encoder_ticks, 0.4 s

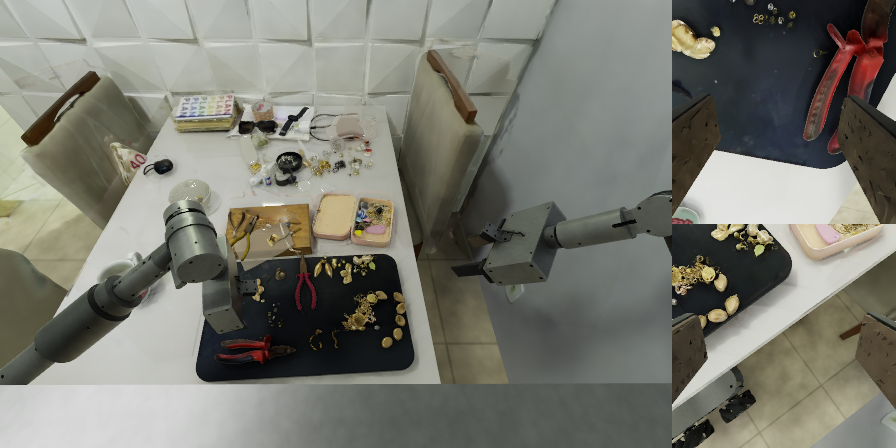R joints 93 -87 -78 -118 51 89 -34, 439 -266 170, 33 47 -82, 82 -58 0, 78. L joints 68 105 -54 -111 -18 117 12, 354 205 98, 0 1 -100, -96 -28 0, 60. Torso joints 264. Base. Head 0 52. Camera 85 1 720, 62 0 -78, 0 -100 -1
3107,1053,1156,709,2632,3059,1658,78,2827,3248,1434,789,1848,3378,2181,60,264,0,0,2048,2048,2635

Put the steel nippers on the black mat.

3107,1053,1156,709,2632,3059,1658,78,2725,3271,1269,937,1851,3369,2060,59,264,0,0,2048,2048,2634
